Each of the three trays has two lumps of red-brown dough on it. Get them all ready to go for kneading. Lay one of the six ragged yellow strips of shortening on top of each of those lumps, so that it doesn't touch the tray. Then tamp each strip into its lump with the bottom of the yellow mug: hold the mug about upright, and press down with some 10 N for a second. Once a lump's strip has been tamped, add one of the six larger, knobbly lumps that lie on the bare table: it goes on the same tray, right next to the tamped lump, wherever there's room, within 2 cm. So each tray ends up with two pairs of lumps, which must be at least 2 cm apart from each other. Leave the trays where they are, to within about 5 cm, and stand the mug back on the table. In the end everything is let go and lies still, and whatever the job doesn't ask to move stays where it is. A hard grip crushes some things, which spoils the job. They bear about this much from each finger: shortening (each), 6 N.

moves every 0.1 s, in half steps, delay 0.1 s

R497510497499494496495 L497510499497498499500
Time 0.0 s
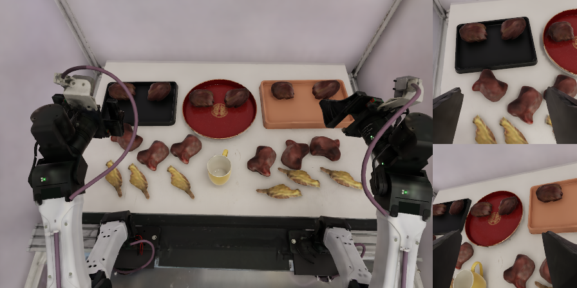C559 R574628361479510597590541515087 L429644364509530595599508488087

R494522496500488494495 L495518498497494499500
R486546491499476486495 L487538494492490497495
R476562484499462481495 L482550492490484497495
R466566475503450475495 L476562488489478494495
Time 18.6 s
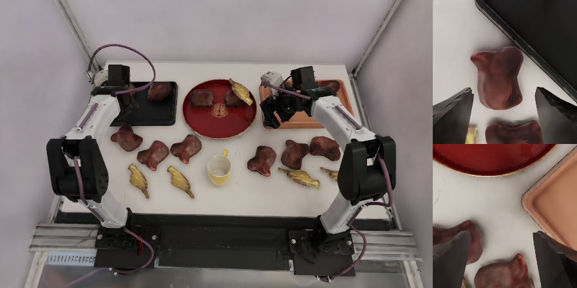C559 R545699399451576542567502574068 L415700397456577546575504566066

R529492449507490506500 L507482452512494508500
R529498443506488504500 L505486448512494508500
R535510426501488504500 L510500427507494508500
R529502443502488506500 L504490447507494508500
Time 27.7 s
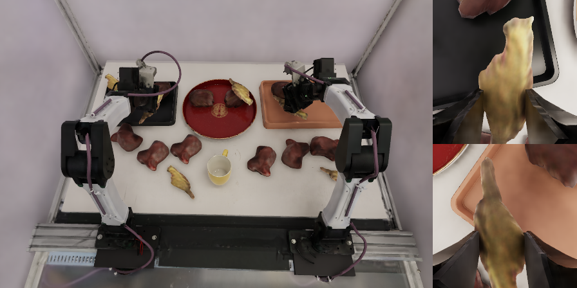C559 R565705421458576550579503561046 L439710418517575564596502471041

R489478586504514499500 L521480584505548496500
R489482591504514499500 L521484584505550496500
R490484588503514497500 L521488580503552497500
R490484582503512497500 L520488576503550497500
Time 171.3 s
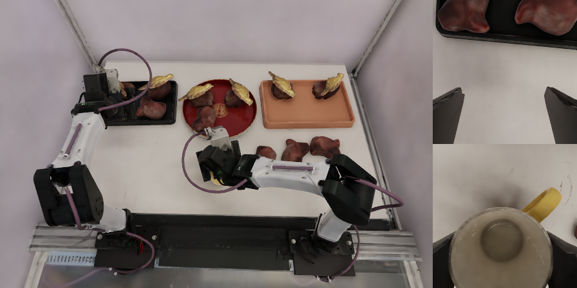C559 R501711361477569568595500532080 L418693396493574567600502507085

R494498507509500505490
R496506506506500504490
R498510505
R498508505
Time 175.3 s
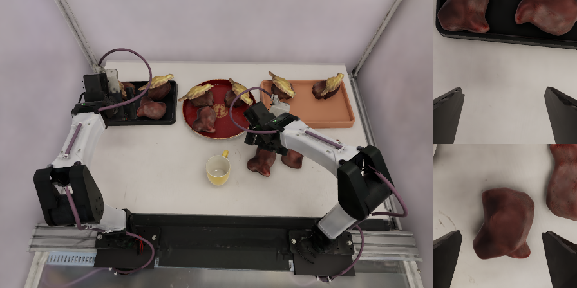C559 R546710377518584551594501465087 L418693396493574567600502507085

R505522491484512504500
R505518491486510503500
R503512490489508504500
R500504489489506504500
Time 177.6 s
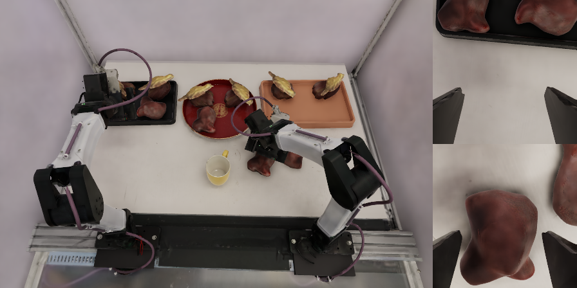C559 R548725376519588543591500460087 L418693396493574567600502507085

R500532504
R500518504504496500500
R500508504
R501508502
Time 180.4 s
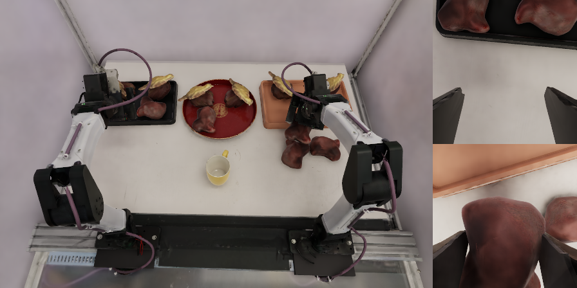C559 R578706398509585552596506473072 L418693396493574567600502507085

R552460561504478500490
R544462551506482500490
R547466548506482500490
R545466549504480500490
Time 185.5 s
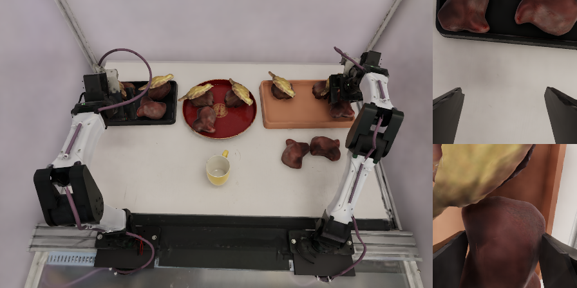C559 R622719433496587550600501506072 L418693396493574567600502507085

R493546499496506500490
R494540496496504500490
R493538494494504500490
R493536494494504500514
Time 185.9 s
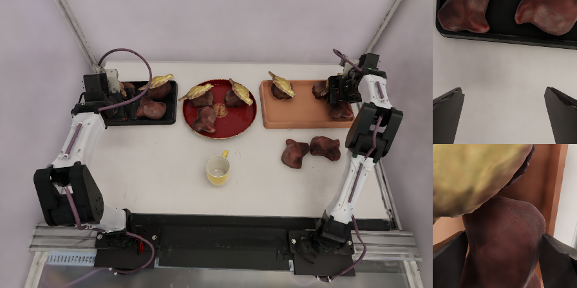C559 R622721434497586551600501505072 L418693396493574567600502507085

R491532495494504500509
R493532494494504500508
R493530492494502500500
R492512490492500501500
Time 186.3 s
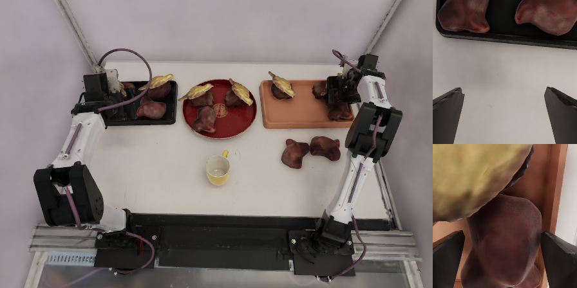C559 R622722434498586551600500503081 L418693396493574567600502507085

R492494490492500501500
R492462490493500503500
R493432492
R492420490497506503507
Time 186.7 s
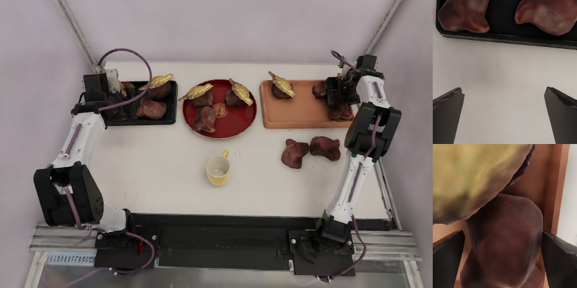C559 R622722434499587550600500503080 L418693396493574567600502507085

R491424484498512505507
R484442461495526509505
R480436445497538510500
R479426437504548509500
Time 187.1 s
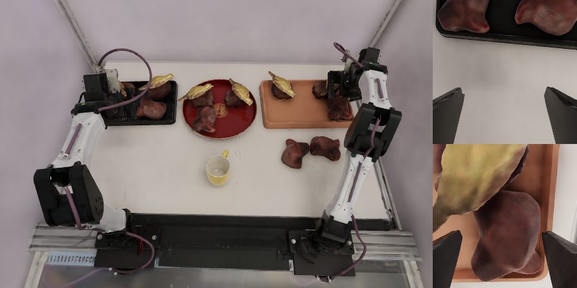C559 R621717433500587548600502496086 L418693396493574567600502507085

R477416436510554509500
R476420441513556510500
R478432446514558509500
R482444449514558507500
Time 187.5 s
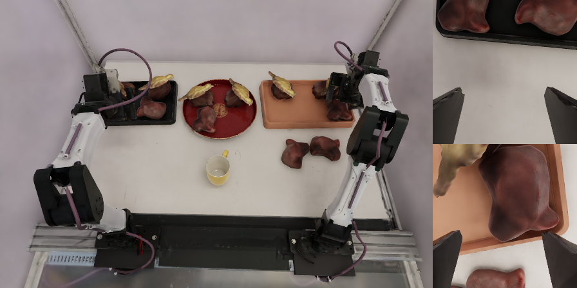C559 R617711421506588547596508472086 L418693396493574567600502507085

R485450446514560507500
R485450446513560506500
R485450446515560505500
R487452445515560505500
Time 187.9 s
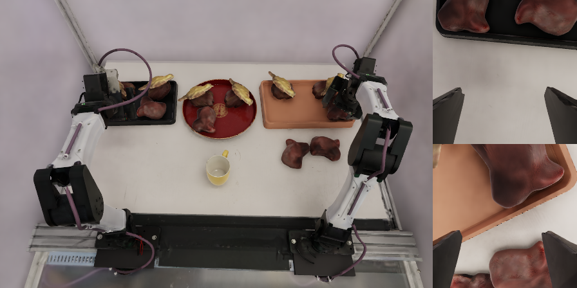C559 R614709412514588545586512451086 L418693396493574567600502507085

R486458443515560505500
R488464442513562506500
R489468440513562506500
R488472438511562506500
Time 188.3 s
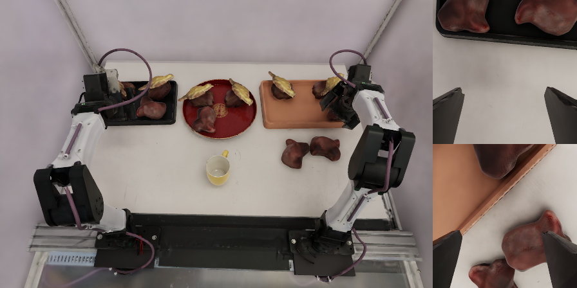C559 R610707401523587543567517428086 L418693396493574567600502507085

R488476434511562506500
R488480432509562505500
R485488426507562506500
R488494427505560507500
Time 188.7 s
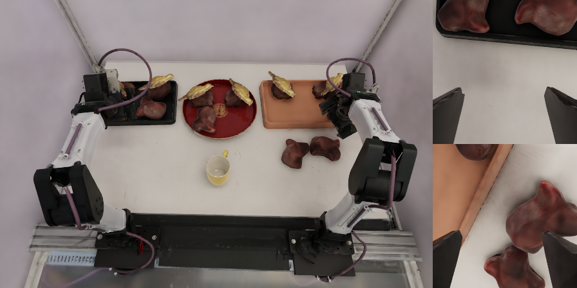C559 R606706393531586540545524414086 L418693396493574567600502507085

R491500428502556506500
R496500437500548504500
R500504446499542503500
R503506454498534501500
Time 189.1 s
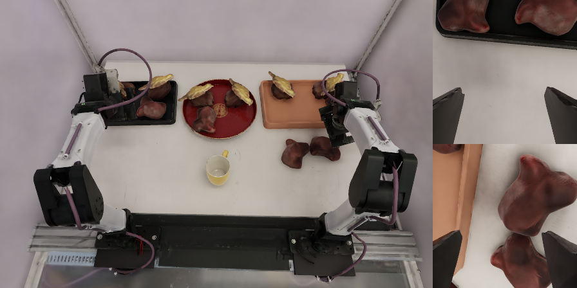C559 R602707385535587535522528407086 L418693396493574567600502507085

R504506457497530499500
R506502461497524497500
R507498463497520497500
R508500467497520497500
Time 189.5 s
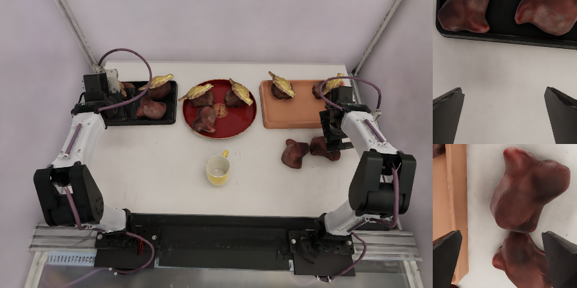C559 R601710381537588531509530405086 L418693396493574567600502507085

R509504468497520497500
R510504470497516497500
R509500473494512496500
R510494477495508493500
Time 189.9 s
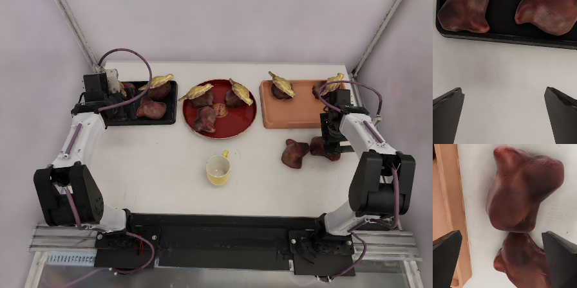C559 R601712380538588529502530405086 L418693396493574567600502507085

R511490478495504493500
R511490478495504493500
R511490478493502494500
R509492479493502494500
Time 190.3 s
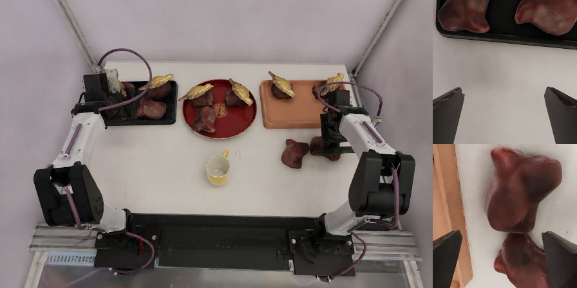C559 R601712379539588528500530405086 L418693396493574567600502507085

R506494483494502496500
R504494490
R503496497
hold
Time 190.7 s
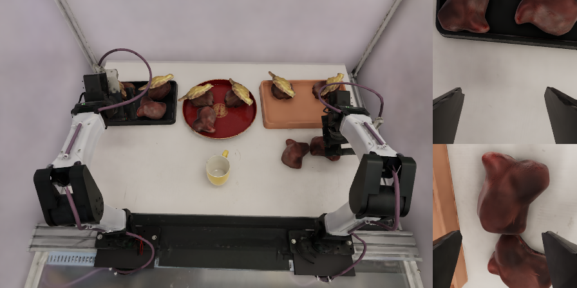C559 R602712376541588525500527404086 L418693396493574567600502507085

R500496504
R500496506
R500496506
R499496507
R500496506
R500496506
R500496506
R500496506
R500498504
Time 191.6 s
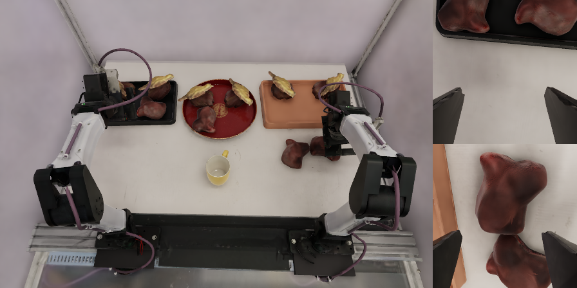C559 R602711376541588524499527404086 L418693396493574567600502507085

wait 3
R500514506
R500528511
R499556520
R500586522500502500500
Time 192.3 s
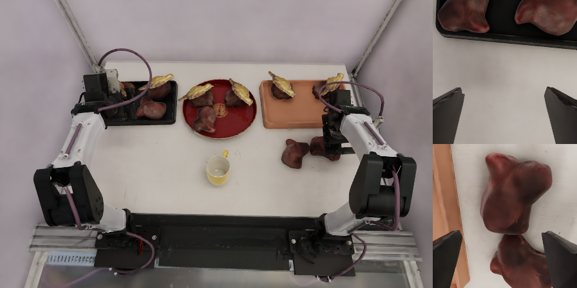C559 R602711378541587527500530404086 L418693396493574567600502507085

R499602518
R498598512
R498572516
R497558514
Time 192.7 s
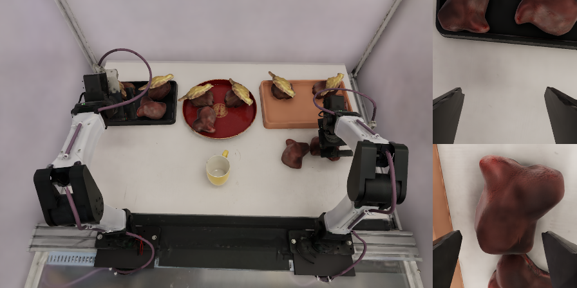C559 R602722380541588525499528404086 L418693396493574567600502507085

R498542512
R497532510
R497524510
R497522510
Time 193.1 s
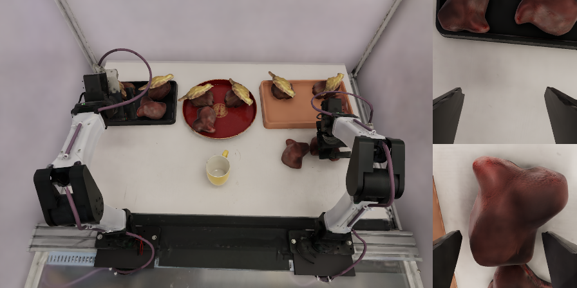C559 R602726381541588524499527404086 L418693396493574567600502507085

R497522508503500501460
R496522506503498501460
R497520508503498501460
R497518508503498501460
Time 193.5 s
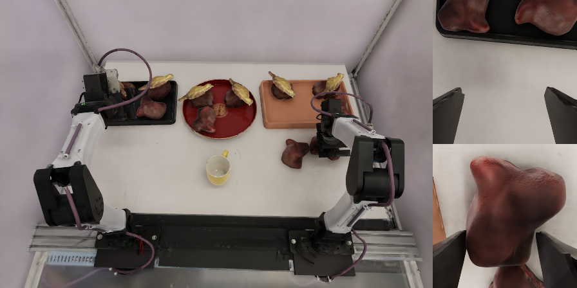C559 R602726381542588524499527404074 L418693396493574567600502507085

R496500512506498500460
R497482514513498499460
R497452520516498498490
R496420527523498497490
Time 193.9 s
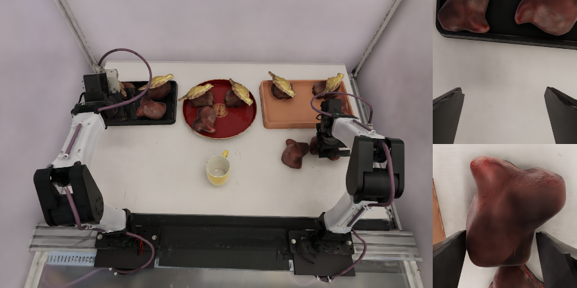C559 R602726381542587525499528404074 L418693396493574567600502507085

R474398547519496499490
R452382564514496499490
R437396575506496500490
R434432561
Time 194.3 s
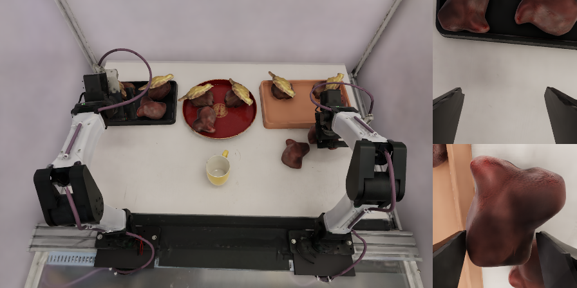C559 R598714390540584535501538407074 L418693396493574567600502507085

R443476536484502498490
R449498525479504496490
R448492532483502496490
R449482540488502496490
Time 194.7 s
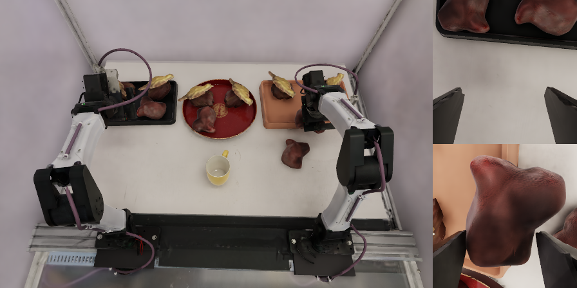C559 R586710401538586535503536407074 L418693396493574567600502507085

R448482542490502496490
R448488542490502496490
R452494536489502494490
R469496514489502494490
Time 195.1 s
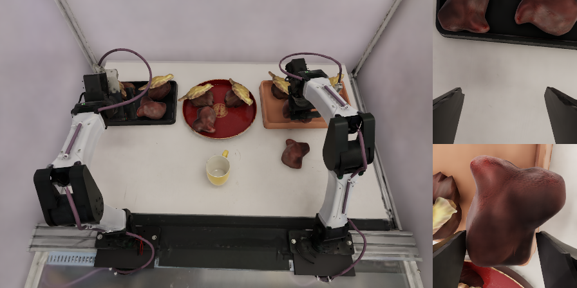C559 R575709412537586534504535406074 L418693396493574567600502507085

R480496508489502494490
R486494503491502493490
R487494510491502493490
R484494509493502492490
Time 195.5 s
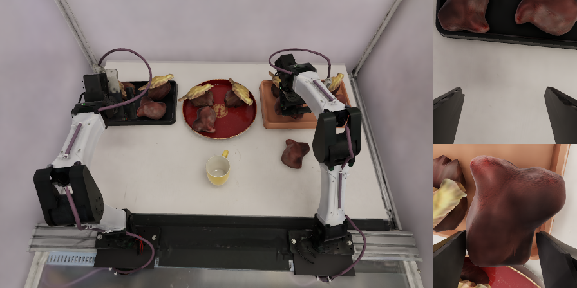C559 R570711417537587532505533406074 L418693396493574567600502507085

R486494503491500493490
R496492495493502492490
R500492496493502494490
R500492496496502495490
